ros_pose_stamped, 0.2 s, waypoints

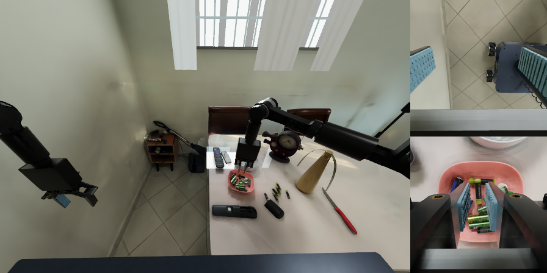R 585 -208 77, 12 -3 -99, -28 -96 -1, 18. L 366 437 146, -2 -2 -100, 3 -100 1, 84. Base. Camera 101 0 623, 82 -2 -56, -2 -100 1
right_pose: {position: {x: 0.5845, y: -0.2082, z: 0.0770}, orientation: {x: 0.988, y: -0.141, z: 0.063, w: 0.005}}
right_gripper: {position: 0.0177}
left_pose: {position: {x: 0.3661, y: 0.4374, z: 0.1455}, orientation: {x: 1.000, y: 0.013, z: -0.009, w: 0.008}}
left_gripper: {position: 0.0844}
base: {forward: 0.0000, left: 0.0000, turn_left: 0.000}

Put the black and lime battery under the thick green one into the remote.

right_pose: {position: {x: 0.5835, y: -0.2089, z: 0.0715}, orientation: {x: 0.988, y: -0.133, z: 0.078, w: 0.007}}
right_gripper: {position: 0.0190}
left_pose: {position: {x: 0.3659, y: 0.4377, z: 0.1455}, orientation: {x: 1.000, y: 0.013, z: -0.009, w: 0.007}}
base: {forward: -0.0002, left: -0.0001, turn_left: 0.000}
